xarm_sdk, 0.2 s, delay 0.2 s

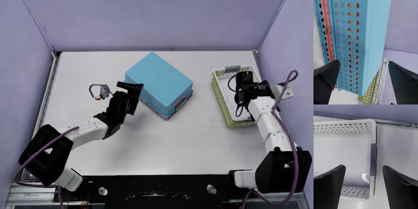R 284 -413 192, 25 -76 -60, -97 -20 -16, 67. L 383 78 147, 91 -18 -38, 32 -27 91, 84. Camera -156 8 963, 51 -1 -86, -2 -100 1
right.set_servo_cartesian([284.1, -412.6, 192.1, -165.5, -51.6, -90.0])
right.set_gripper_position(673)
left.set_servo_cartesian([382.6, 77.7, 146.6, 112.7, -11.1, 74.3])
left.set_gripper_position(842)

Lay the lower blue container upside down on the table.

right.set_servo_cartesian([312.3, -344.8, 205.9, -158.7, -42.6, -84.9])
right.set_gripper_position(683)
left.set_servo_cartesian([404.5, 90.9, 187.0, 111.0, -21.1, 62.2])
left.set_gripper_position(850)
